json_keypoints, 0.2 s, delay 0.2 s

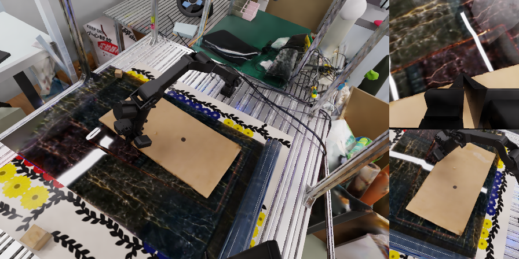R 547 -211 15, 42 -16 -89, -35 -93 0, 0. Camera 891 190 797, -57 -21 -79, -50 86 13
{"arm": {"points": [496.8, -192.1, 122.3, 550.7, -202.0, 15.1, 543.6, -220.7, 15.1]}}

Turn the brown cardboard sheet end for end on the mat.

{"arm": {"points": [476.8, -198.3, 125.0, 524.5, -207.0, 14.8, 516.8, -225.5, 14.7]}}
